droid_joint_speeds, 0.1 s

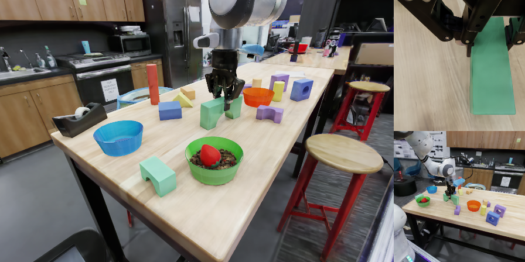R joints -6 4 5 -133 0 138 -89, 520 -6 57, 1 0 -100, 100 -4 1, 35. Camera 156 430 276, 65 -58 -48, -67 -74 -2

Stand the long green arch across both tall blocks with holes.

[-0.10, -0.24, -0.13, 0.12, 0.08, -0.37, -0.07, 1.00]
